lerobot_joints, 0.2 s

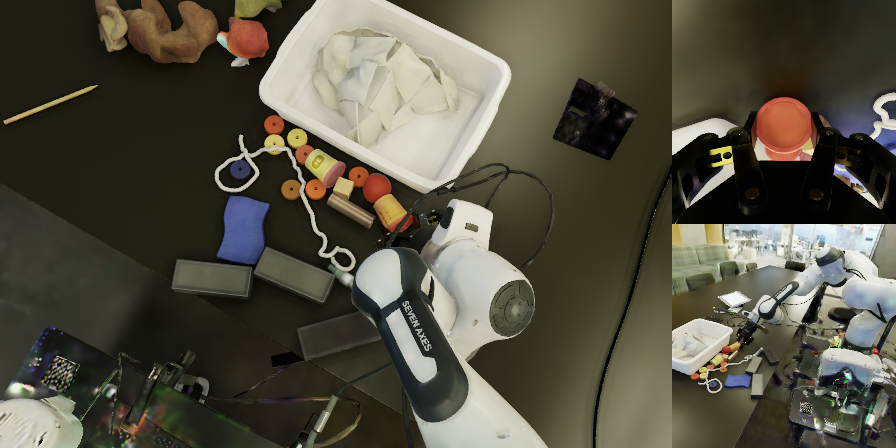R joints -67 75 45 -112 -31 168 -75, 598 -64 28, 33 52 -79, -85 53 0, 51. Camera 286 -114 1029, 25 14 -96, 48 -88 0
{"j1.pos": -67.3, "j2.pos": 75.2, "j3.pos": 44.8, "j4.pos": -112.2, "j5.pos": -30.7, "j6.pos": 167.8, "j7.pos": -75.5, "grip.pos": 59}

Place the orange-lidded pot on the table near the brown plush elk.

{"j1.pos": -69.0, "j2.pos": 74.0, "j3.pos": 45.3, "j4.pos": -113.9, "j5.pos": -31.1, "j6.pos": 167.4, "j7.pos": -75.4, "grip.pos": 13}
